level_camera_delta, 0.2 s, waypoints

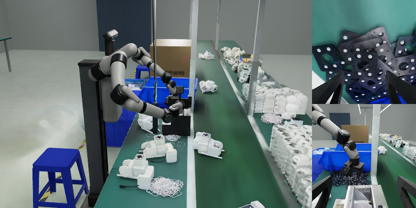R 146 575 1701, 11 -13 99, 99 0 -11, 89. L 127 797 2074, -3 99 10, -86 -8 50, 55. Camera 870, 0 34 94, 100 0 0

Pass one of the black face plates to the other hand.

L500514496508499504501
